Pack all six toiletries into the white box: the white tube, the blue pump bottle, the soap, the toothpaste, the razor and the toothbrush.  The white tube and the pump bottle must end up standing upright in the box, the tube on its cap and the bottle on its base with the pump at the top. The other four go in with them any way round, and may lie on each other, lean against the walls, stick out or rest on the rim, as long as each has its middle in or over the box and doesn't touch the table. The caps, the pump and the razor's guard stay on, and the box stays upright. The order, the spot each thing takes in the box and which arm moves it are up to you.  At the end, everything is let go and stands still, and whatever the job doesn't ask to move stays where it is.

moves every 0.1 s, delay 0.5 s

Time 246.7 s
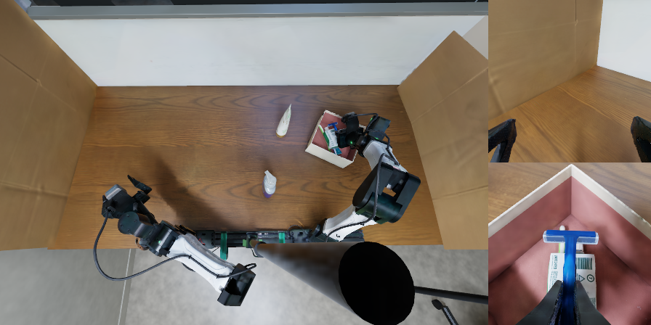C571 R600703357480574565595499531009 L392666288429508570570500571093

R500508498498500501515
R500503499499500500512
R500501499
R503483504503500499500
R505464508505500497500
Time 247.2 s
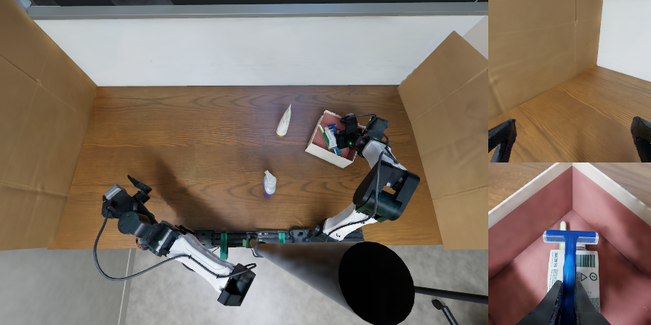C571 R600706357479575562595501531012 L392666288429508570570500571093

R495459497504500498500
R487453488505500498500
R471447472506501497507
R457453456505502498507
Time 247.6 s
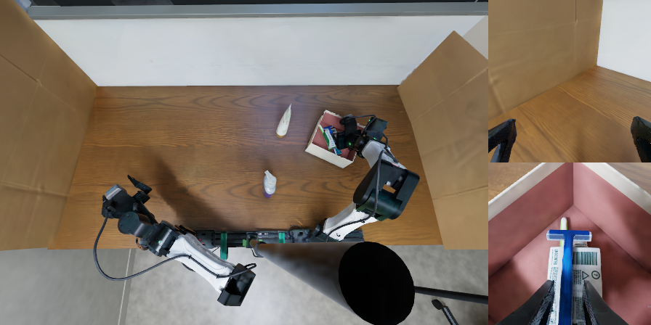C571 R600707356479576562595501531023 L392666288429508570570500571093

R446461448503503500510
R443465446503504500507
R444469444503506501511
R445472443503507501508
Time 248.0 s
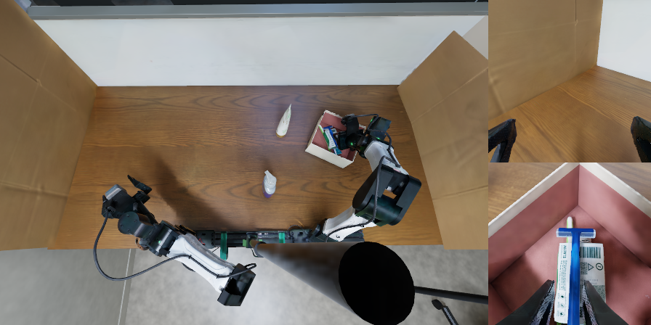C571 R597699351479575562595501531027 L392666288429508570570500571093

R447475444502509501511
R449478444502510501507
R451478446502511502510
R453477447503514503507
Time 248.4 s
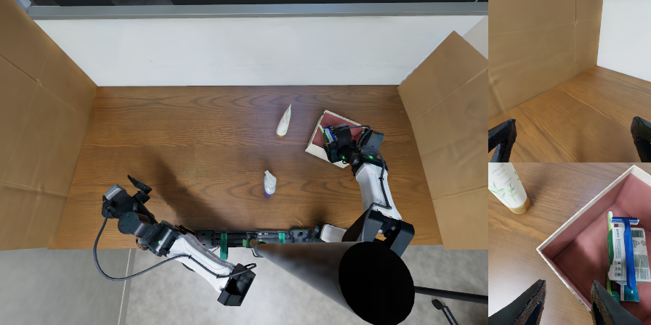C571 R577688332479574564595500532040 L392666288429508570570500571093

R454480450503516503511
R458482453503520503508
R462481462506525503510
R460476472511528506507
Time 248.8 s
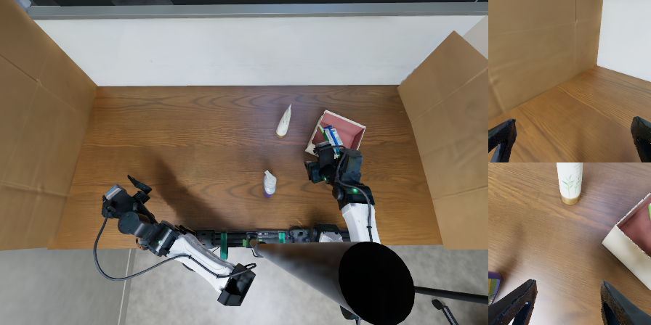C571 R555681311477573564594499535054 L392666288429508570570500571093

R470481493513527509506
R478486508514524513500
R490483513512518514500
R495483509509511510500
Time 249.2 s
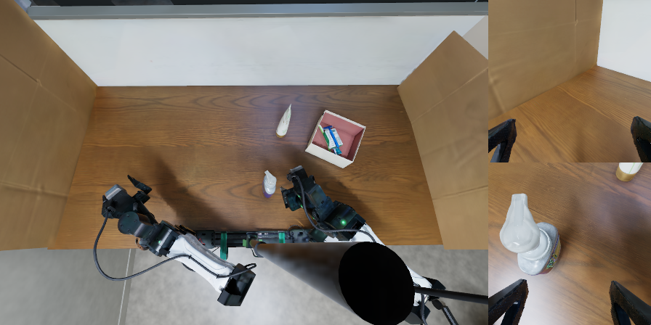C571 R534682287478580556591495542068 L392666288429508570570500571093

R498483507507507508500
R498484506506504506500
R497485505506503505500
R497485505506503505500
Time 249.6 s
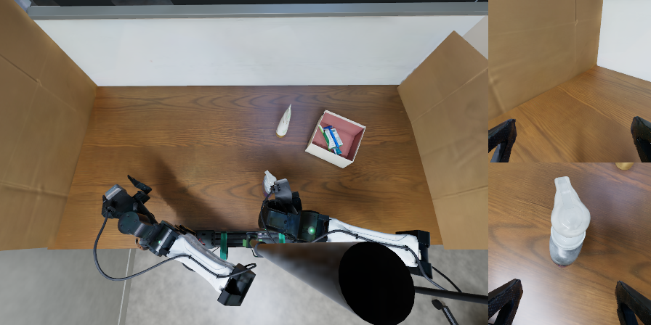C571 R526683284489577564597493525073 L392666288429508570570500571093

R497486504505502505500
R497488503504501504500
R498492501502500503500
R499495500
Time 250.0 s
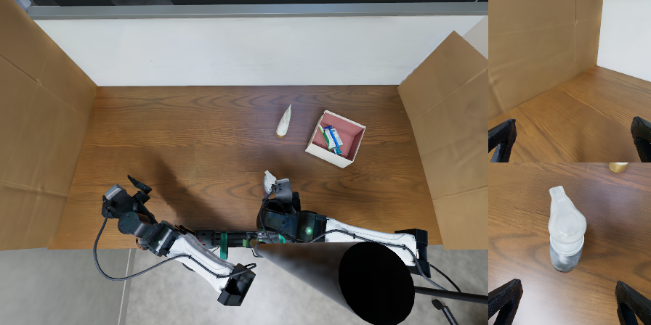C571 R526683285490575565598495520073 L392666288429508570570500571093

R499498500
hold
hold
hold
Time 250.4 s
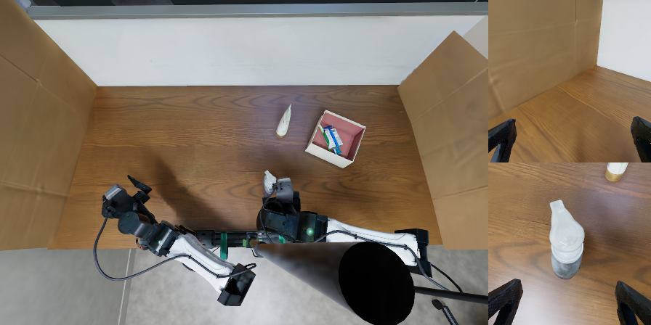C571 R526680286489572569598497518073 L392666288429508570570500571093

hold
R499505502500501499500
R498509504500502499500
R497521513499503499500
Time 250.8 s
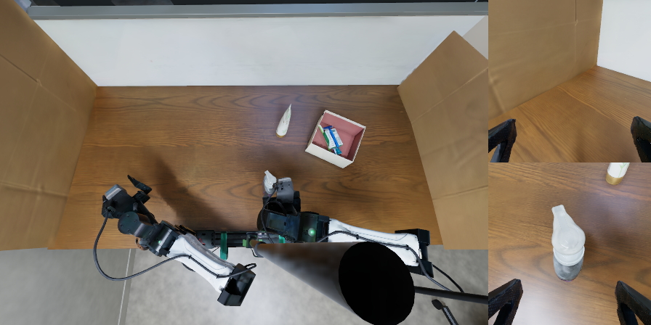C571 R525679286488571569598498518073 L392666288429508570570500571093

R498533520499504497500
R504547527498503492500
R507555528496500489500
R510550523495497488500
R511544514494495488500
R510533504494495489500
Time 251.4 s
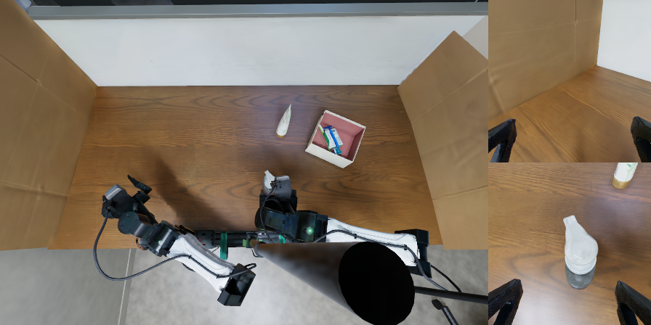C571 R521679290484568572599508514073 L392666288429508570570500571093

R509527498495496490500
R509522496495497492500
R509521496496498493500
R509520495496499494500
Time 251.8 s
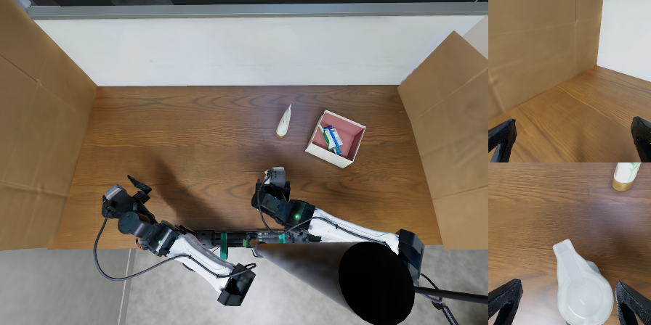C571 R520689300488567573599506511073 L392666288429508570570500571093

R510520495496499494500
R508516496496499495460
R505509498497499497460
R502504499499500499472
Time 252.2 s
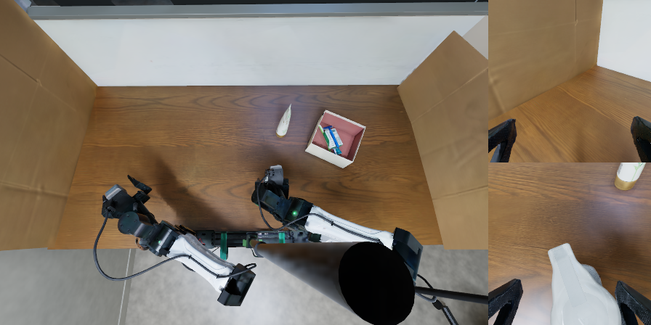C571 R520691301488568572599503514073 L392666288429508570570500571093

R502504499499500499483
R502504499499500499483
R502504499499500499483
R497485502502500503490
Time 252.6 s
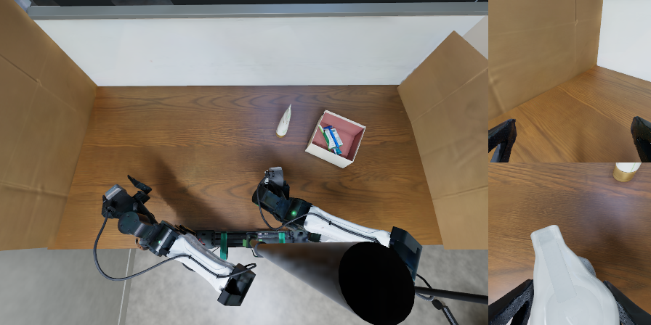C571 R522695300490571570599499514042 L392666288429508570570500571093

R492466506504500506490
R497454509505500507490
R500442513506500508490
R512430525509500509490
R522424536511500509490
R536426544512498506490
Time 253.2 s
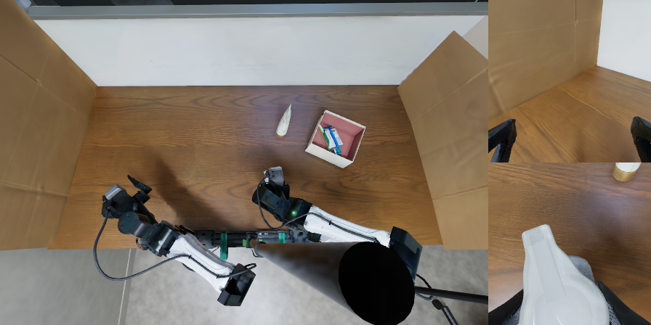C571 R522695300491572569599498514042 L392666288429508570570500571093

R542429545511494503490
R543438546509491500490
R540443546507488499490
R537448544506486499490
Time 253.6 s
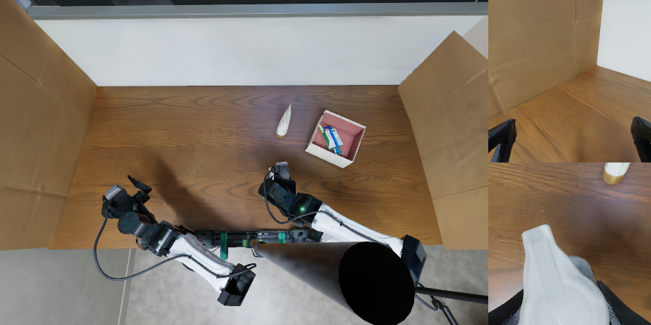C571 R529686305492573568599500511042 L392666288429508570570500571093

R534451542505485499490
R522456532505486500490
R511459526506487501490
R498463517507489502490
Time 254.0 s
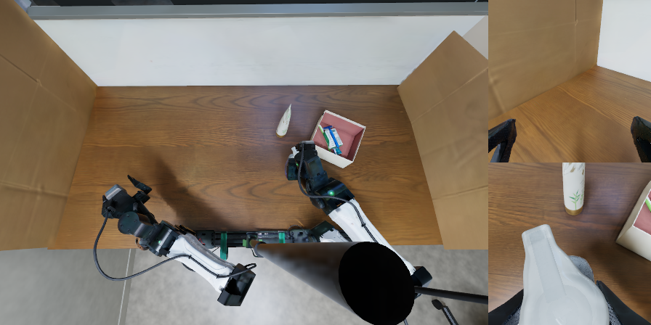C571 R549674319496572569600500506042 L392666288429508570570500571093

R494464513509492502490
R492464510510495502490
R494464510511497502490
R496465510511499501490
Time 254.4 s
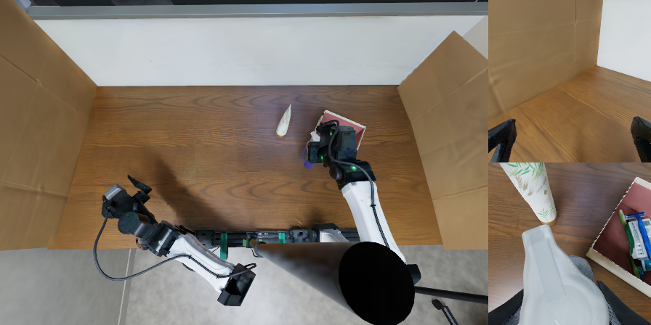C571 R563671329493578563599499512042 L392666288429508570570500571093

R496465510511499501490
R497469508509499501490
R497476506507499501490
R498485503505500501490
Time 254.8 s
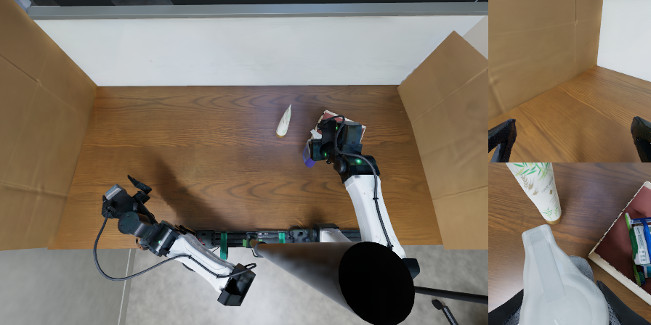C571 R562671330488578561598501518042 L392666288429508570570500571093

R499492500503500500490
R500495499
R500497500
hold
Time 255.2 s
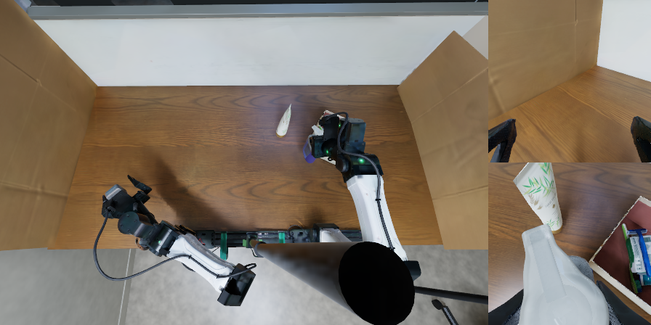C571 R562664332487574566598500519042 L392666288429508570570500571093

hold
hold
R504497504
R507495507502500500490
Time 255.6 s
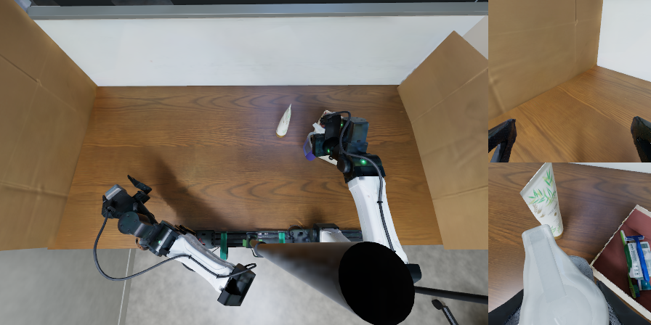C571 R561663332487573567598500519042 L392666288429508570570500571093

R512493514
R517495518501499500490
R526501526
R532507531499496499490
R541512538498495499490
R545514542497494499490
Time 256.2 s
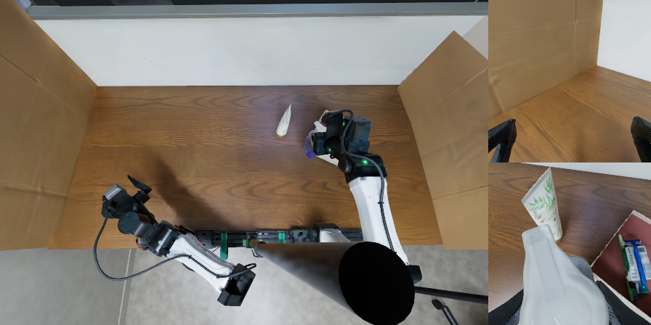C571 R563659334487570570598500518042 L392666288429508570570500571093

R534519534497493500490
R522525524497493501490
R505530509497494502490
R498531502497495503490
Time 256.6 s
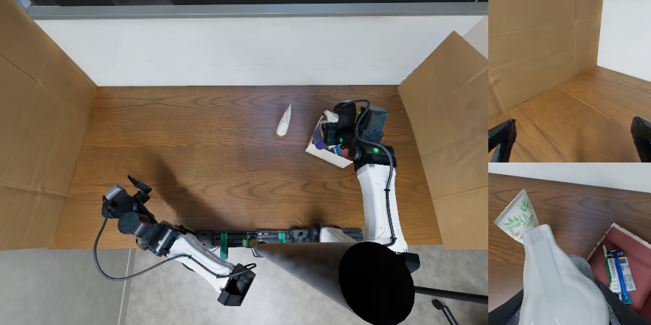C571 R575658343489569571599499516042 L392666288429508570570500571093

R496537497496496503490
R495549492493497504490
R495553489492498504490
R495553487493499504490
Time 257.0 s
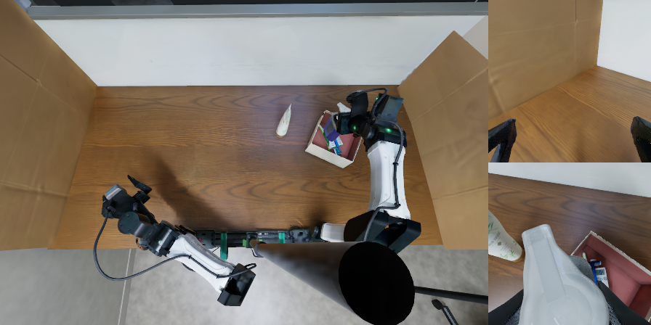C571 R585662353488570570598497519042 L392666288429508570570500571093

R495560486493499503490
R494565486493499503490
R494564488493499503490
R494563489492499503490
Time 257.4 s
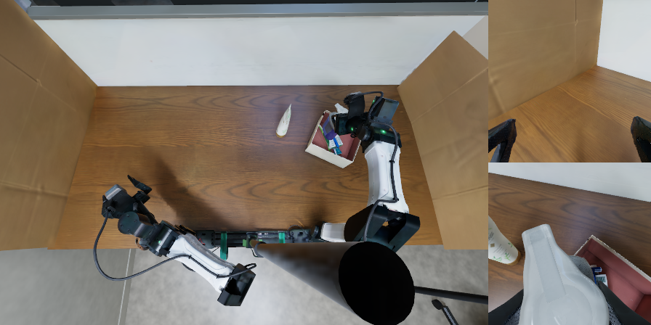C571 R585668354487568572598497521042 L392666288429508570570500571093

R495555492492499504490
R495550492491499504490
R495539491492499503490
R495531490492499503490
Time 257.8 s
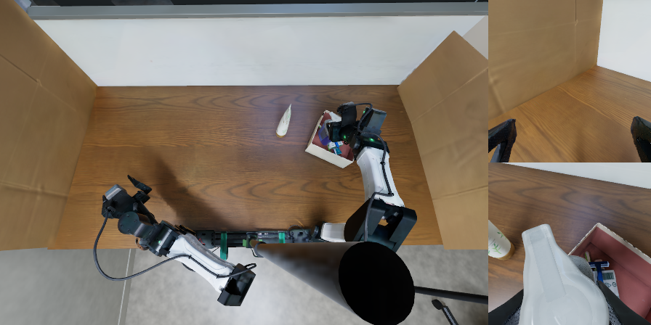C571 R585681353487568572598496521042 L392666288429508570570500571093

R495528489492499503490
R495527489493499503490
R495527489493499503490
R495527489492499503490
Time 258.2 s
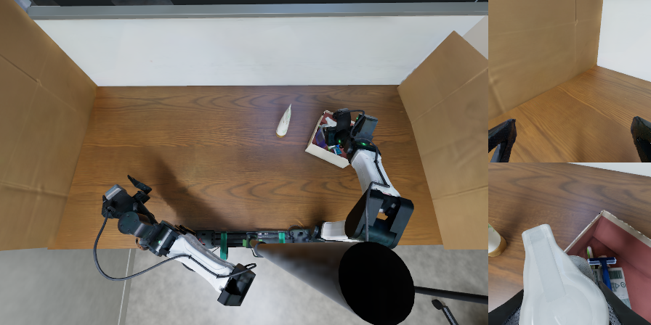C571 R585689355487568572598497521042 L392666288429508570570500571093

R495523490493499503490
R496514493496499502490
R497506496
R497506496
R497505496
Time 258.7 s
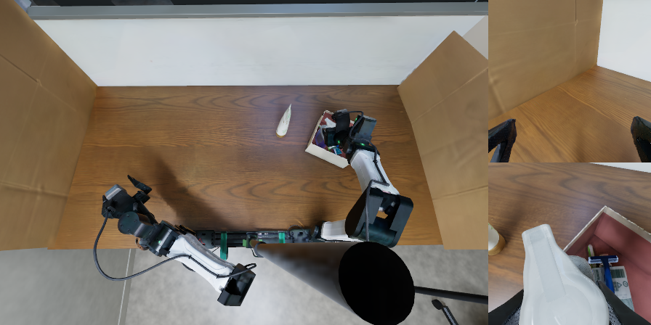C571 R585692354486570570598498521042 L392666288429508570570500571093

R498505496
R498505496
R498505496
R498505497
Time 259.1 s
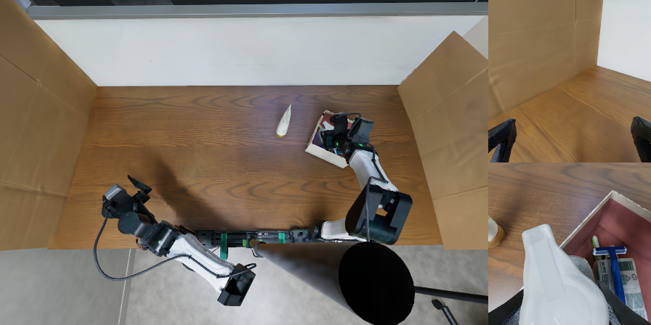C571 R584694353486571569598499521042 L392666288429508570570500571093

R498505497
R498505497
R498504497
R498504498
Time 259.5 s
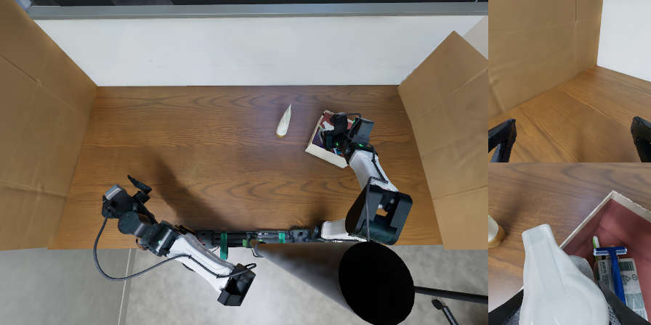C571 R584694353485571569598499522042 L392666288429508570570500571093

R498504498
R498504498
R499504498
R499503498
R499503499
R499503499
R499503499
R499503499
R499503499
R499503499
R499503499
R499503499
R499503499
R499503499
R499503499499500501527
R499503499499500501527
R501500501500501500518
R505487510504502498500
R506484511505501497500
R506484511505501497500
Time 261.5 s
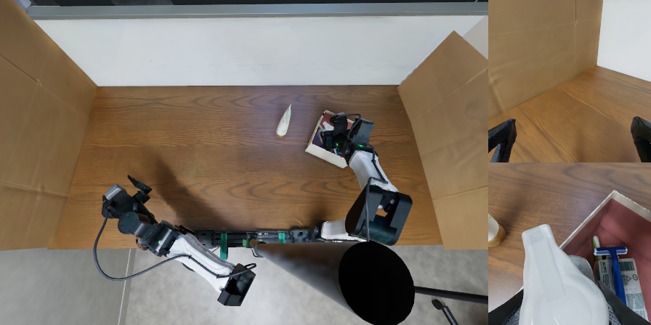C571 R584695352484572568597500522050 L392666288429508570570500571093

R506485511505501497500
R505486510505501497500
R504483505505501497500
R504481500504501498500
